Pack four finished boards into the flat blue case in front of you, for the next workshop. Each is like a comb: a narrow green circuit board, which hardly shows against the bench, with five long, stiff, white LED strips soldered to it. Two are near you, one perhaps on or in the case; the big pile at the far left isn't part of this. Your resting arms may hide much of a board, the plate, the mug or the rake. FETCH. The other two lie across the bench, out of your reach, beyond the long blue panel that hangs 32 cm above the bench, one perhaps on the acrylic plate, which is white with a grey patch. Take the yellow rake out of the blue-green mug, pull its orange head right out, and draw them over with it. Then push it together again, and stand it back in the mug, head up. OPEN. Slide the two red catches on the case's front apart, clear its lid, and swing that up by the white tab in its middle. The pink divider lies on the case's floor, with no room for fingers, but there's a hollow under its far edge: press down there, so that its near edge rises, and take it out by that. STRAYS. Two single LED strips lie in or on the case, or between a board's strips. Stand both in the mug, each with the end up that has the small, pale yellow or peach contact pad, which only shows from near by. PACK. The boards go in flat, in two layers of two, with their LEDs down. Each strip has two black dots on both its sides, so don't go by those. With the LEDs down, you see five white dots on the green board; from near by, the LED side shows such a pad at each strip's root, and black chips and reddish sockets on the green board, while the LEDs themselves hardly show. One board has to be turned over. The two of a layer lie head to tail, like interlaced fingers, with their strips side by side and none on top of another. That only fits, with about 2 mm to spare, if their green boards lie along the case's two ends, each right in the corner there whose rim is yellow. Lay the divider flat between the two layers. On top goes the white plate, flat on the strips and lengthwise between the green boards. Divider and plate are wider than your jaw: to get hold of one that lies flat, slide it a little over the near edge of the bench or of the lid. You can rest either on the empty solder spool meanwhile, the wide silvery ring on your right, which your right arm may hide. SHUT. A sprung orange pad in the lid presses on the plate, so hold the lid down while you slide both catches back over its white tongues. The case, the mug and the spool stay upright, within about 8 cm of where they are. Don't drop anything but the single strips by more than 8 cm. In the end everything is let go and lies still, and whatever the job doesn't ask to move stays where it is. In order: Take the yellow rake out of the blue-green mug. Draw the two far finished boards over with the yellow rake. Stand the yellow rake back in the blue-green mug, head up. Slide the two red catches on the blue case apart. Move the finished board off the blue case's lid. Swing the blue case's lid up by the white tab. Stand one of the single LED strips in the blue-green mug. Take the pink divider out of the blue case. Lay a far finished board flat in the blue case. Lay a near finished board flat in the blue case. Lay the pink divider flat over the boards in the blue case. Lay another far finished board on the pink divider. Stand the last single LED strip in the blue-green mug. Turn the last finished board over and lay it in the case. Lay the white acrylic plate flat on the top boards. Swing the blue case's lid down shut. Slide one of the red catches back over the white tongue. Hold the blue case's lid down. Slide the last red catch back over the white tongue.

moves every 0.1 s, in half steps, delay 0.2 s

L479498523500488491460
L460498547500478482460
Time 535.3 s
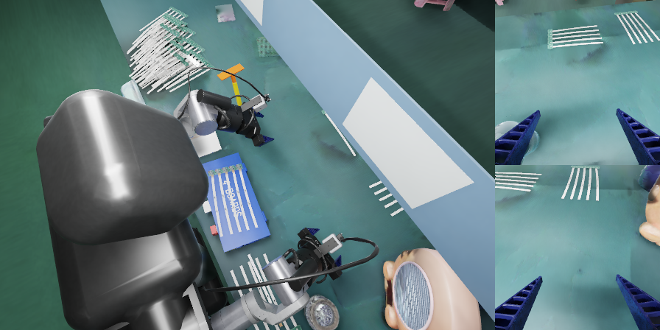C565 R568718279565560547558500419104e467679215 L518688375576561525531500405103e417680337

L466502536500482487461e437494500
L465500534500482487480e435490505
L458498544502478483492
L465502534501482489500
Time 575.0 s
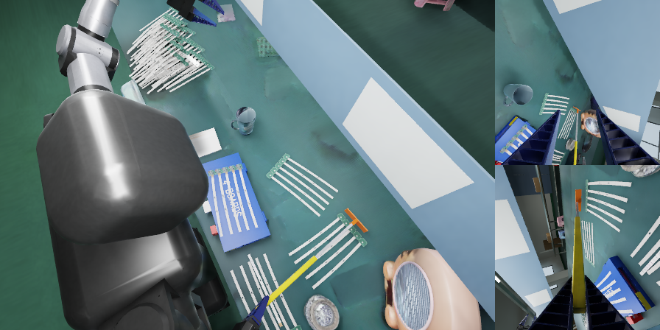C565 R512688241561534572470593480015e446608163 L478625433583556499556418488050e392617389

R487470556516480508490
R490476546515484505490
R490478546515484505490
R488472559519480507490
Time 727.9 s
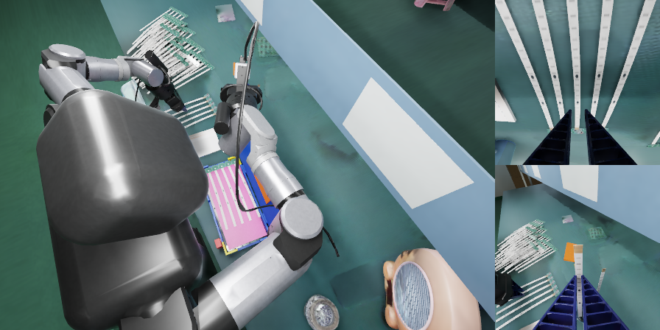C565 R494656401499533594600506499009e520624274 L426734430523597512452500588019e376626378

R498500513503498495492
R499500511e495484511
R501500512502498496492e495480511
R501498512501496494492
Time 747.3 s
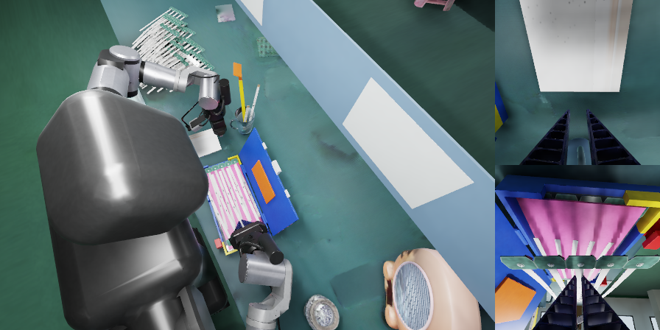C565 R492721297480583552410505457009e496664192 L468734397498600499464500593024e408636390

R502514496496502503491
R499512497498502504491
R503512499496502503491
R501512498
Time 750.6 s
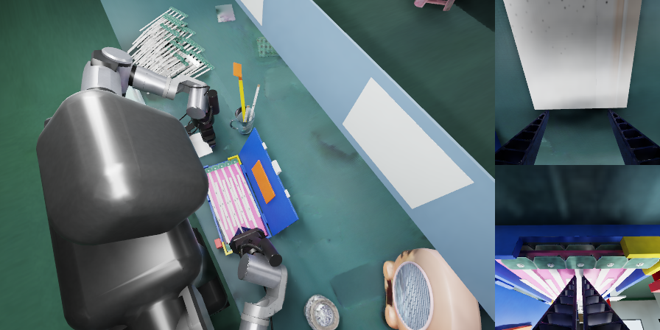C565 R491736294480585549408500462009e491667193 L455741392495600498464500593080e400636388

L493502496
L496500498
L496500498
L496500498
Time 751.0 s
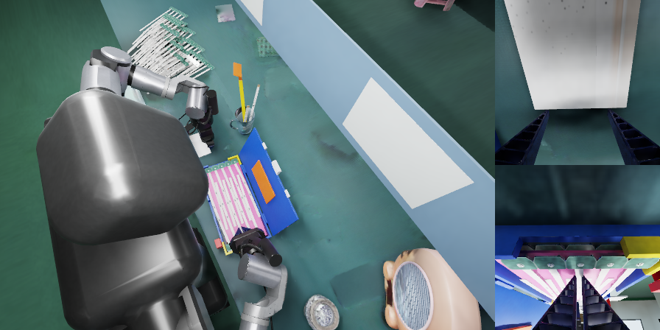C565 R491736294480585549408500462009e491667193 L453741391494600498464500593080e400635388

L496500498
L496500498
L496502498
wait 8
R498502499500500500514 L516474499496496495460
R498502499500500500511 L531448500492492494460
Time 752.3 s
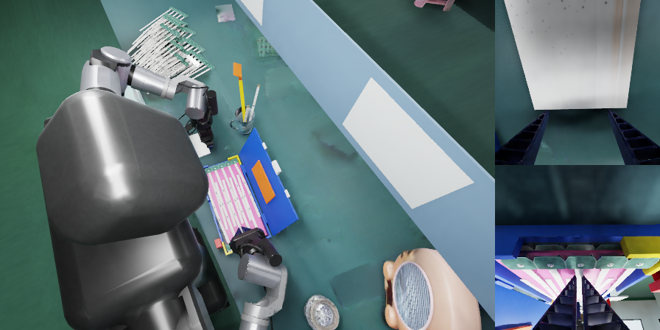C565 R491736294480585549408500462009e491667193 L453742391493600498464500593080e400635388

R499502497500500500508 L533450506495494493469
R497502496 L533474497491488487488
R499502497 L531488487485478481500
R499480497 L514492485484474478500
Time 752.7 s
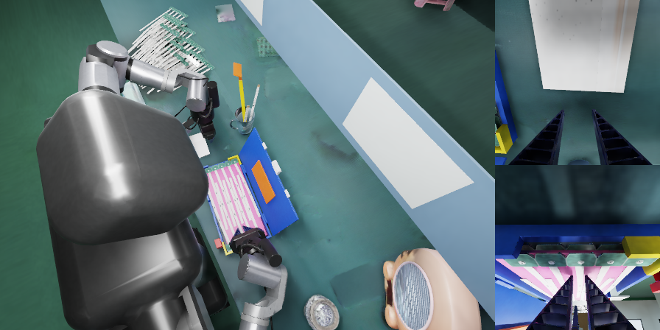C565 R492736294480585549408500462018e491667193 L457734390497600492459507591038e399631389

R499456497 L498492486486474479500
R494440486500498504500 L481492479488476480500
R486442466502494510500 L476492477488476480500
R493464474502496505500 L480496486492484489500
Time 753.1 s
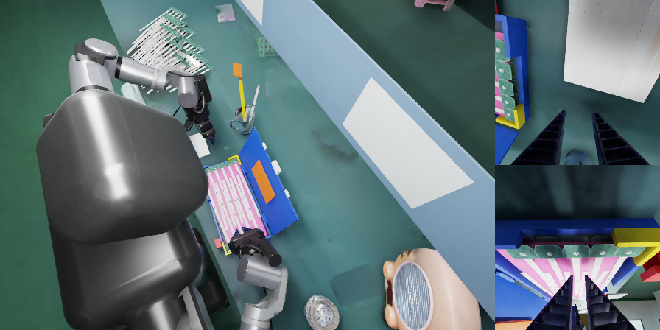C565 R490732292478585548408498462018e491666192 L458733386514597481446524581036e392628387

R489486465501496507500 L480496490494486490500
R476494450500494513500 L480492486493480483500
R482500448498496513500e489476470 L472496484493482487500
R482498448498496513500 L472496484493482487500
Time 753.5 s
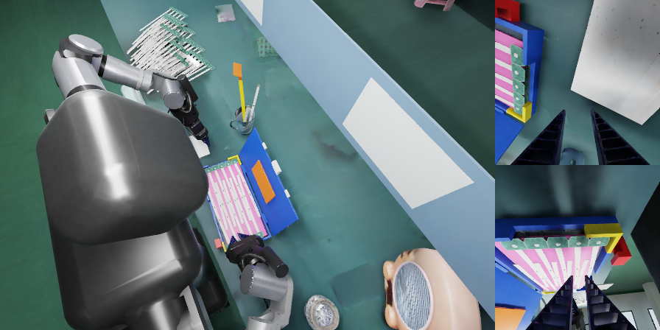C565 R487726284470583546410491458018e493660185 L454733382527594477438535571036e384623384

R479498440497494514500 L471494486492480485500e447500459
R483500449498494513500 L469498486493482487500e448506456
R483500449498494513500 L470496489496480487500
R478500442497494514500 L466494487495478484500
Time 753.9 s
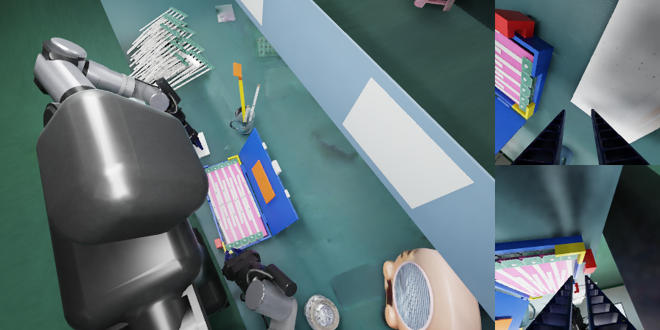C565 R481726272459580543414481454018e491654178 L447732377539589476434545560036e374622377

R482502446498496513500 L468496488493480487500
R492500476 L460496491493476487500
R502498496 L450492488493472483500
R504496505 L437494483491468482500
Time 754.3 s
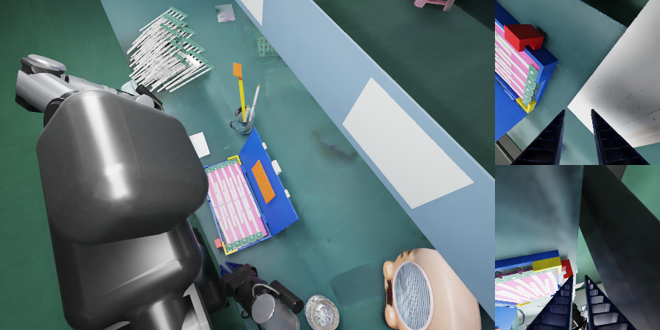C565 R477726261450577540418472450018e491650174 L440732373551583478431555547036e363625364

R503496504 L437494488492468480500
R503496504 L434496489493468483500
R503496504 L431498490493468483500
R503498504 L430500492494468481500
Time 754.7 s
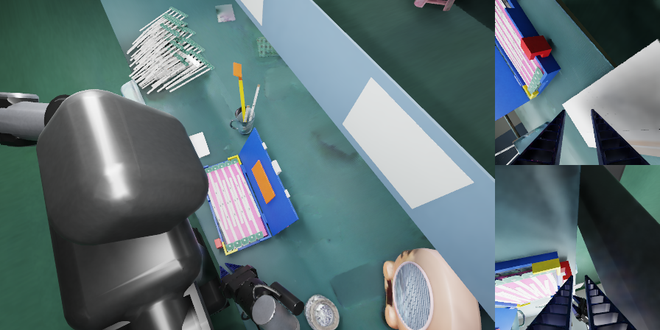C565 R477726261450577540418472451018e490649174 L427731368566573484432568528036e354630341

L428504492495466484500
L428506495495466484500
L434508498495470484500
L458508503497482492500
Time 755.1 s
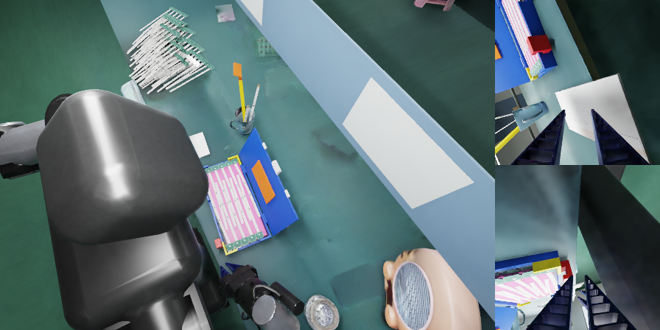C565 R477726261450577540418472451018e490649174 L414730364578563497438578509036e354636323

L466512510497482492500
L469512513499480488500
L466516510498480490500
L479508510500488496500
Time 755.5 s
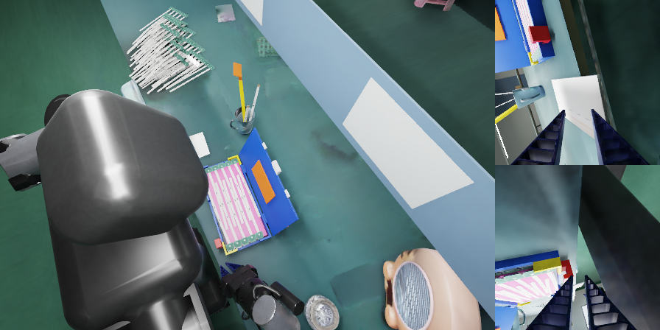C565 R477726261450577540418472451018e491649174 L405732364583555508445583498036e357641318

L486510513500488496500
L489510517501488494500
L490514515500490496500
L492510516502492496500
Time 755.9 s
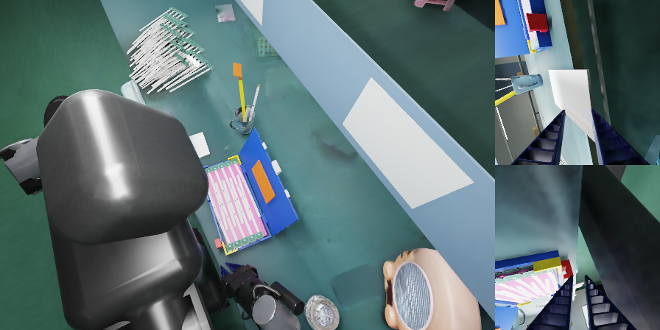C565 R477726261450577540418472451018e491649174 L401734365584551515449586492036e359646317

L493508514502492496500
L494508512502492496500
L494508512502492496500
L494508512502492496500
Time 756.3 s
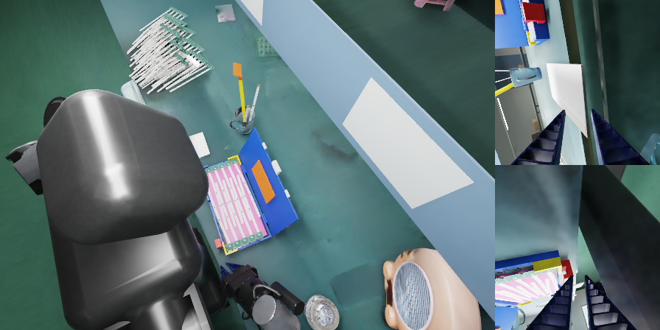C565 R477726261450577540418472451018e491649174 L399736366585549520453587489036e361649318

L495504511
L498500508
L501498507
L501498507
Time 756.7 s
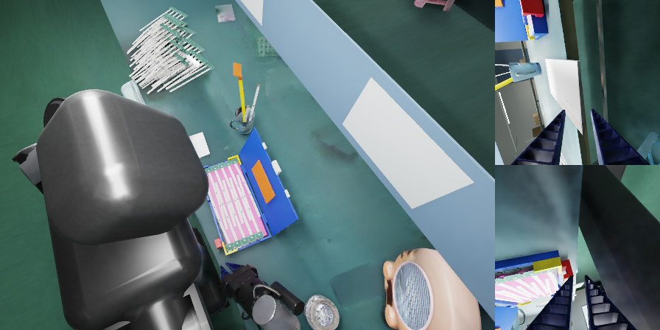C565 R477726261450577540418472451018e491649174 L398738367585547523455588488036e363652319

L499498506
L499500506
L500500504
hold
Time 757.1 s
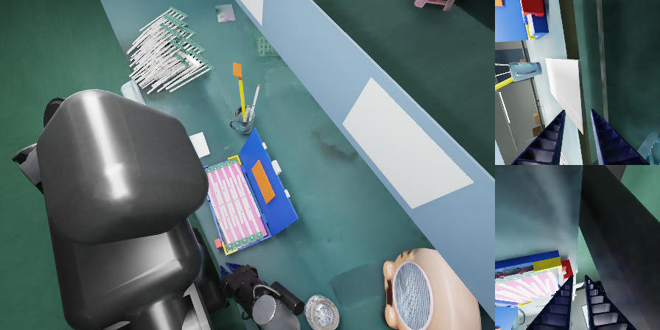C565 R477726261450577540418472451018e491649174 L398738367585547524455588488036e363652319

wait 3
L515508505
L529516508
L527510505498502499500
L522510500
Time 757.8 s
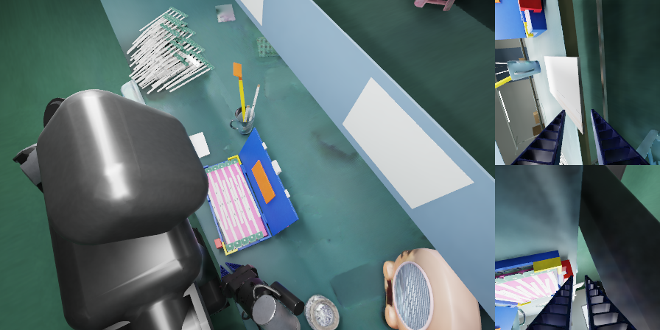C565 R477726261450577540418472451018e491649174 L399739369585547525454588488036e363652319

L521512502
L524512501
L516508499
L513506497
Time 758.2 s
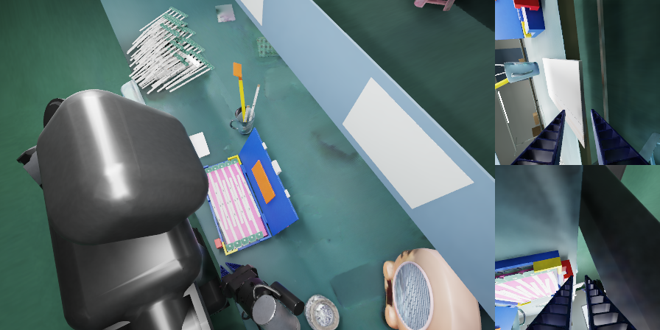C565 R477726261450577540418472451018e491649174 L404741370585547524454588488036e364654320

L512506499
L513506500e499500511
L514506498e499500511
L512508495
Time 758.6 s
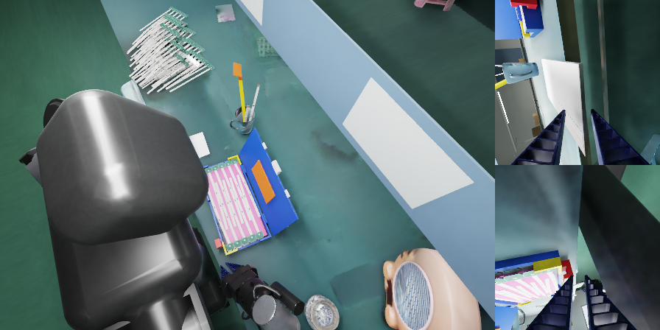C565 R477726261450577540418472451018e491649174 L406742371585547524455588487036e365655320

L510506498
L509504500
L504502497
L503502495
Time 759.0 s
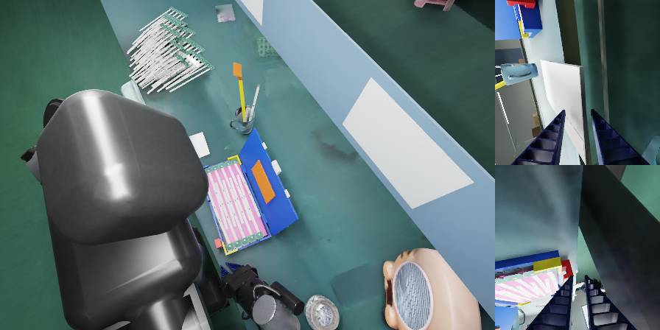C565 R477726261450577540418472451018e491649174 L408743371585547524454588488036e365655321

L503502495
L502502496
L502502496
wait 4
L500500500500502500464
L500500500500502500464
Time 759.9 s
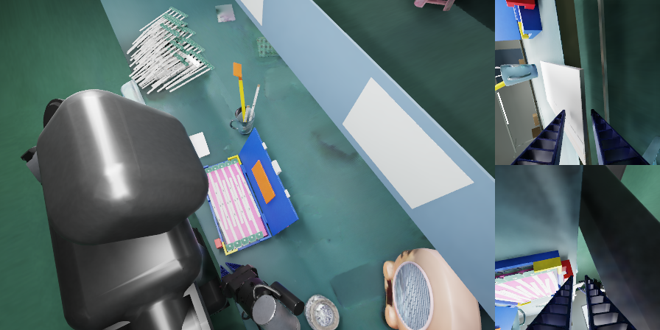C565 R477726261450577540418472451018e491649174 L409743371585547523455588487036e365655321

L500500500500500500479
L498502499499500502480
L498502499499500502480
L497502501500500500480
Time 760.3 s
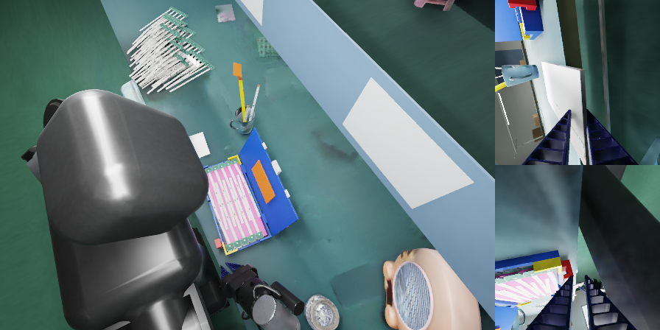C565 R477726261450577540418472451018e491649174 L409743371585547523455588488021e365655321

hold
hold
L502478501
L504454502
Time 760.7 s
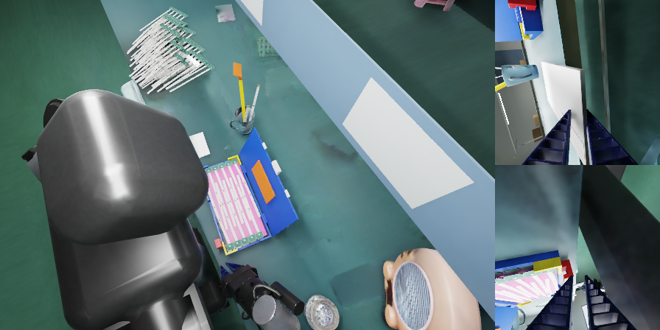C565 R477726261450577540418472451018e491649174 L409743371585547523455588488021e365654321

L508440502
L510438503501500498482
L516438504501502498484
L520438505501502498486
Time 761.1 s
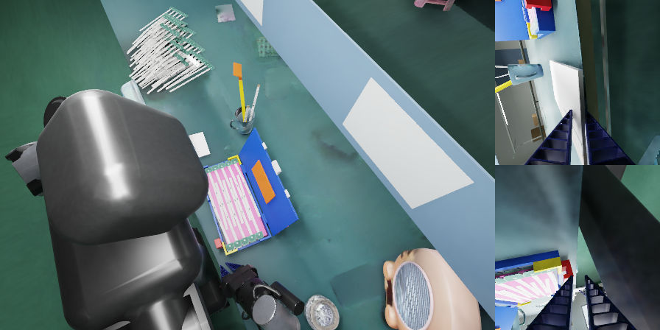C565 R477726261450577540418472451018e491649174 L409735371585548523454588487016e361648317

L524438506502502496488
L524436506502502496490
L523416503502506496492
L520398501501512494494
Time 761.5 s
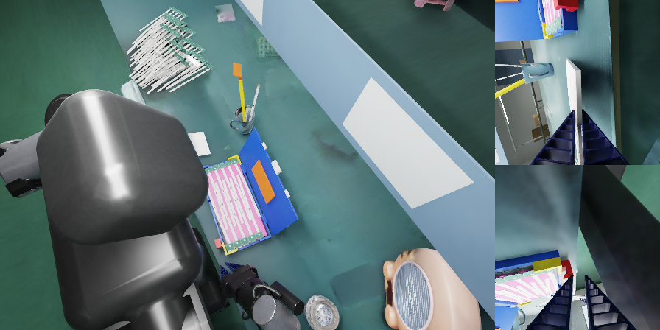C565 R477726261450577540418472451018e491649174 L413724372585548523454588487008e356638313

L526412493499524488500
L540430487499534484500
L547456479497536487500
L549472473498536490496
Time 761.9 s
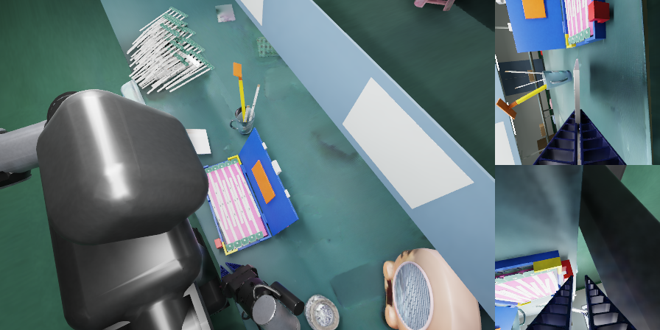C565 R477726261450577540418472451018e491649174 L417708371589544512456590492005e353628316

L554482465497538492496
L555488458497538492496
L555492458497540492496
L555496458495540493496
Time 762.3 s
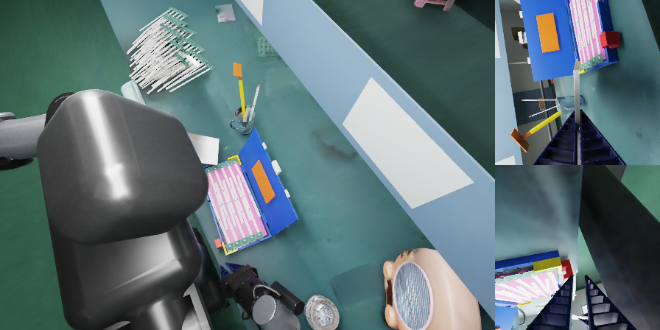C565 R477726261450577540418472451018e491649174 L426704365590541487459591502005e352628327

L554498460495538493496
L549500460496538494496
L551500461496538494496
L553500462496538494496
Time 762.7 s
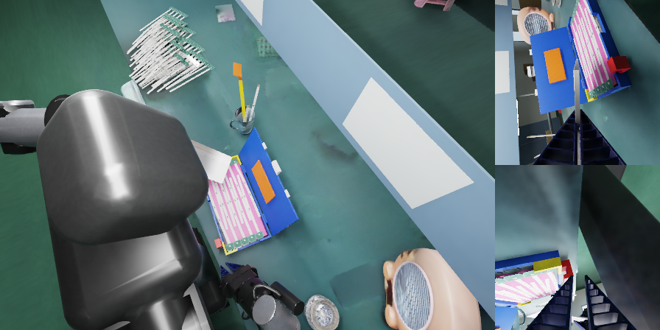C565 R477726261450577540418472451018e491649174 L437704356584538461464593511005e355632341

L553502462496538494496
L555502463496540494496
L557502464496540495496
L558502465496538495496
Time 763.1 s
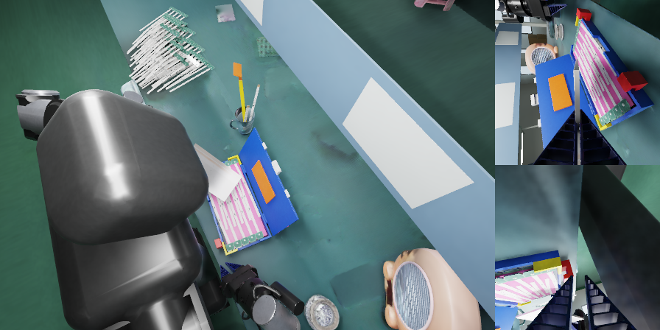C565 R477726261450577540418472451018e491649174 L447706349571535439470593519005e362638354

L559504467494538495496
L561506468496538495496
L560506474498536495496
L553504480497532496496
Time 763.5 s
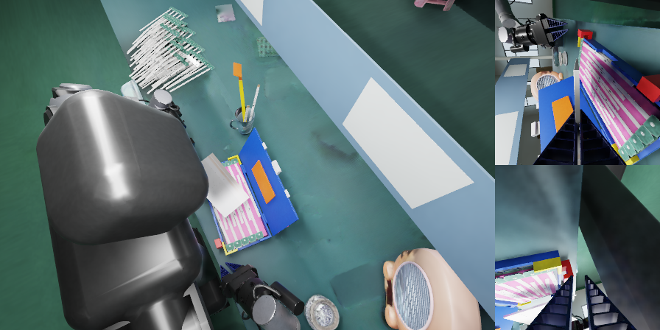C565 R477726261450577540418472451018e491649174 L459709342552533421478594524005e376647366

L544504484496524498496
L535500489496518498496
L528500489496516498496
L524498492498514499496
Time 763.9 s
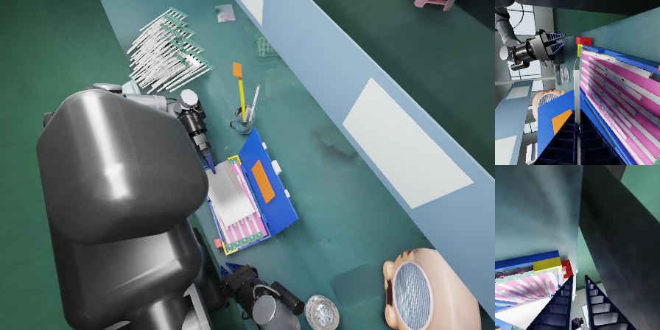C565 R477726261450577540418472451018e491649174 L468711338535532412484595528005e392654373

L519498494498510499496
L516496495498508499496
L512496495498508499496
L511494496498508499496
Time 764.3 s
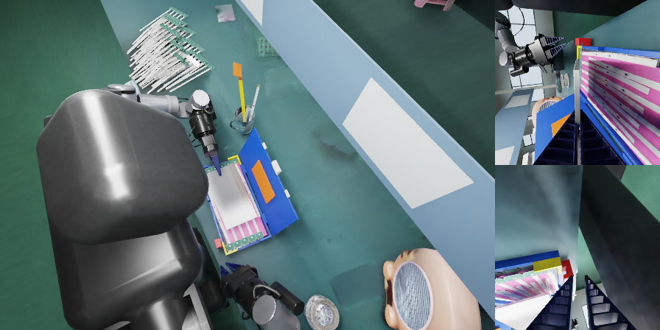C565 R477726261450577540418472451018e491649174 L473713337528532409487595529005e401657375

L509496496498506499496
L510496494496506498496
L507494495496506500496
L505492498
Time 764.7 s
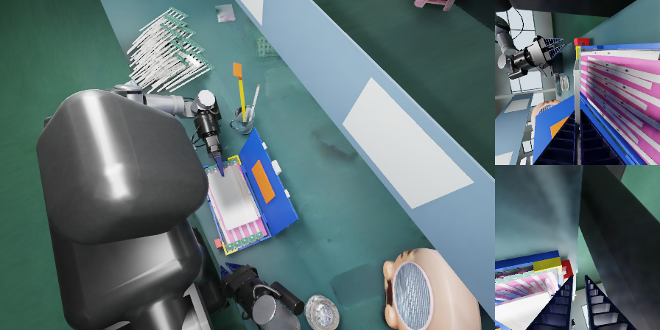C565 R477726261450577540418472451018e491649174 L475713336524532409488595530005e405658376

L501492498
L499494497
L499494497
L499492497
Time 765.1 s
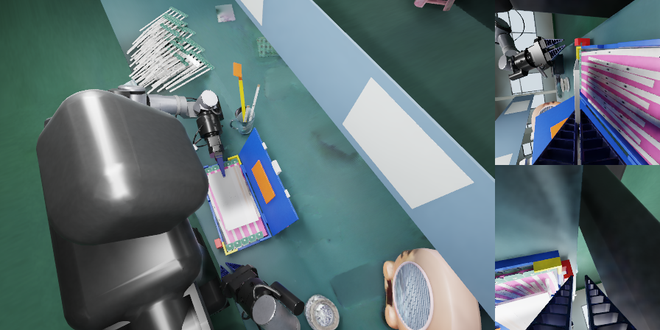C565 R477726261450577540418472451018e491649174 L476713336523532408488595530005e407658376

L501494498
L501496498
hold
hold
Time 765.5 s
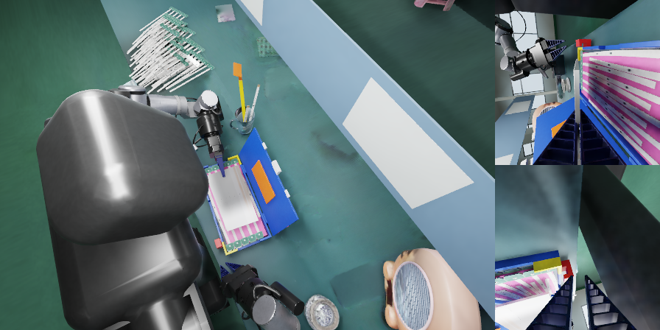C565 R477726261450577540418472451018e491649174 L476713336522531408488595529005e407659376

hold
R500500500500500500481 L500510500
R500500500500500500481 L500518500
R500500500500500500492 L499522502
L499520502
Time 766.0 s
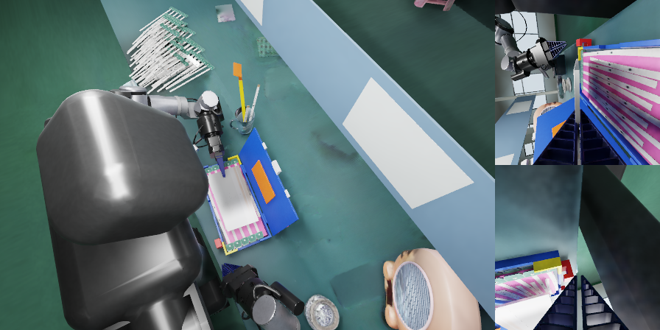C565 R477726261450577540418472451004e491649174 L476713336522530407489595529005e408659375

L499516502
L497512501
L497510501
L498512499
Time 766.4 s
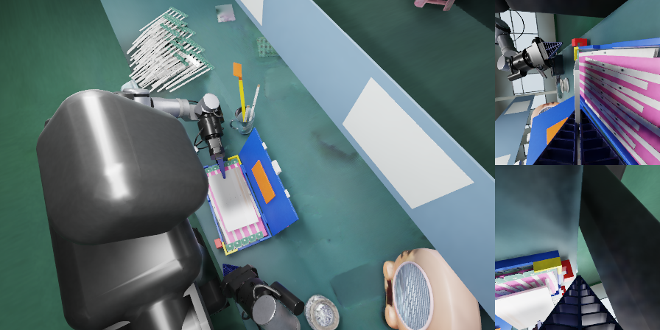C565 R477726261450577540418472451000e491649174 L476717336523530407489595529005e410660374

L500514500
L497512501
L497506501
hold
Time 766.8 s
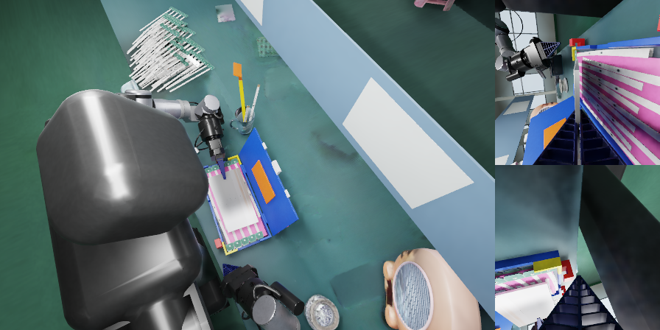C565 R477726261450577540418472451000e491649174 L476719336523530407489595529005e411661374

hold
hold
L498518499517502502532
L498532499534502504532
L497530496538502504523
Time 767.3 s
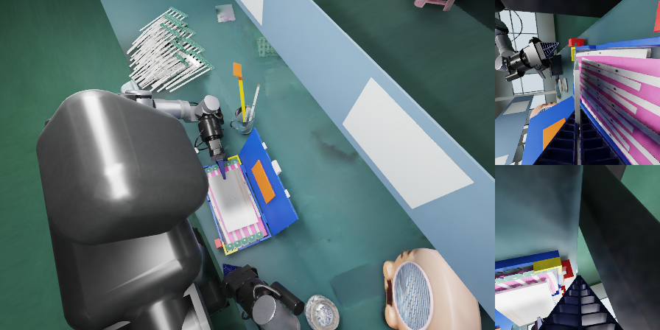C565 R477726261450577540418472451000e491649174 L476720336522533408488594531009e411661374

L496530494538504506505
L496528498534504504500
L496524500529504504500
L491514513517502502500
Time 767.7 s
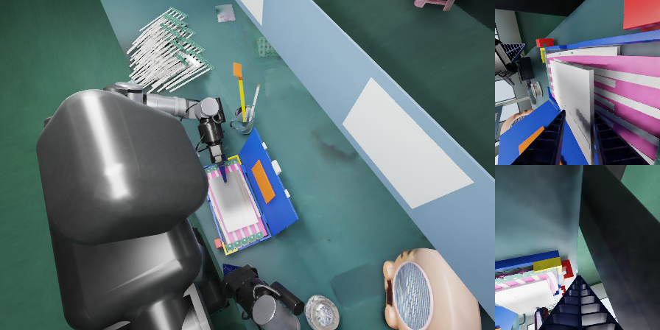C565 R477726261450577540418472451000e491649174 L476727337519558421485582556036e404656377

L488502523
L487500534
L488502537
L487464538
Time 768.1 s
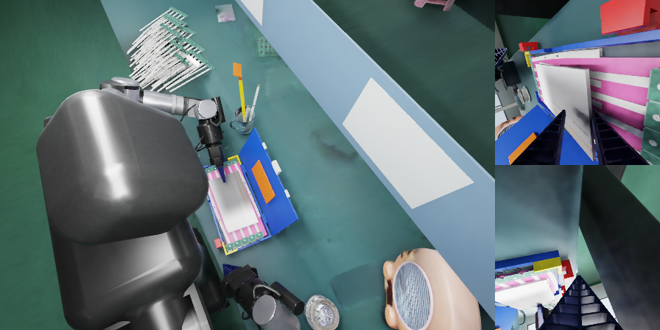C565 R477726261450577540418472451000e491649174 L474729339518566427485576564036e402653379

L485426542
L510422525505512489500
L531434505509524482500
L547440495511530479500
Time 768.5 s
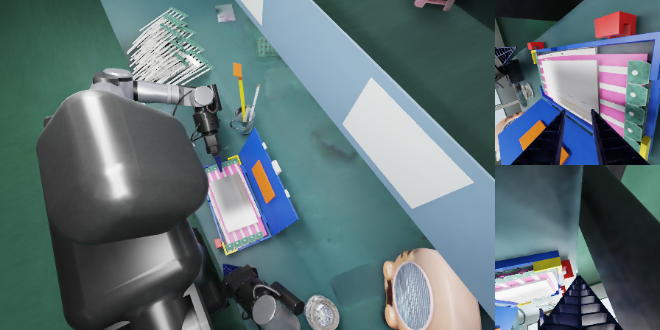C565 R477726261450577540418472451000e491649174 L472720347517566427486575564036e400648382

L549446496514530478500
L547448495514530478500
L546450494512532477500
L550452494512530477500
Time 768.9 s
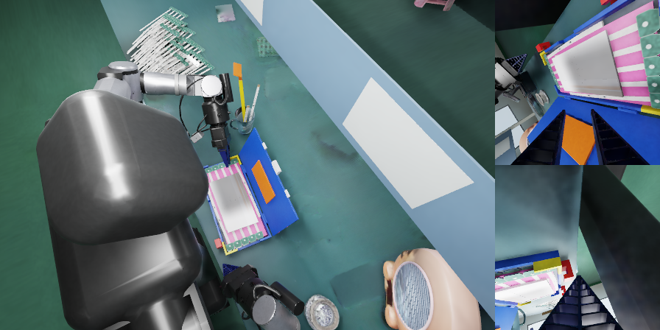C565 R477726261450577540418472451000e491649174 L481708346512569429511570570036e407645385

L550452494511530479500
L548450493513530480500
L548450493513528480500
L547448492512530477500
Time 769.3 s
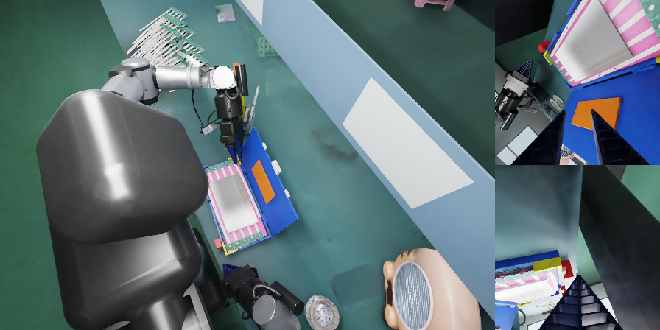C565 R477726261450577540418472451000e491649174 L491697344508573432538561570036e418643387

L547450492512530477500
L552454495513528480500
L556456499513528480500
L560466501510526480500
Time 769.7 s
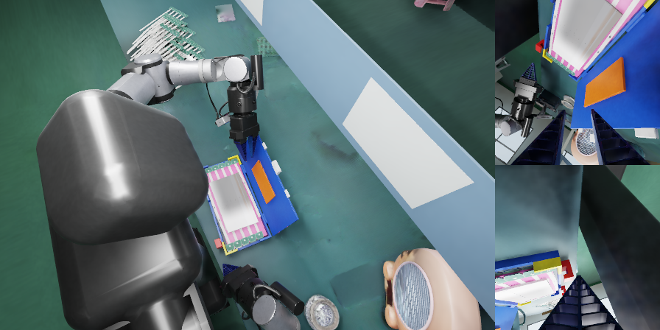C565 R477726261450577540418472451000e491649174 L500686342505578437562547563036e430640388

L555478503508522484500
L546486503508518488500e547470495
L526492502505508494500e523470503
L520500501503506495500
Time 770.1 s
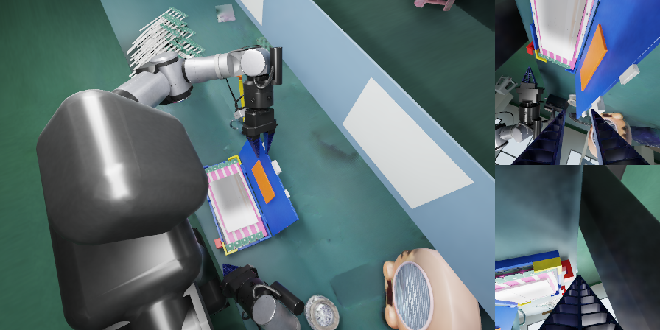C565 R477726261450577540418472451000e491649174 L511680342504581442579533552036e443637386

L523506498504508493500
L524506497505508496500
L519504498503508495500
L516502499502506496500e512484499
